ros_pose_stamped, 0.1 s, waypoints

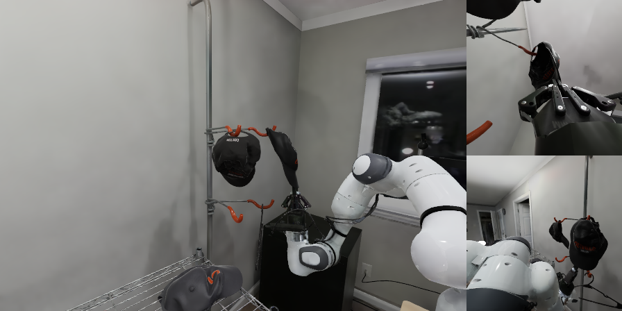R 554 -226 235, 27 -25 93, -96 -17 23, 6. Camera 69 654 537, 70 -70 -16, -71 -71 2
pose: {position: {x: 0.5545, y: -0.2259, z: 0.2350}, orientation: {x: 0.188, y: -0.008, z: 0.741, w: 0.645}}
gripper: {position: 0.0062}

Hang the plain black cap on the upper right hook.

pose: {position: {x: 0.5548, y: -0.2265, z: 0.2356}, orientation: {x: 0.184, y: -0.005, z: 0.744, w: 0.642}}
gripper: {position: 0.0436}
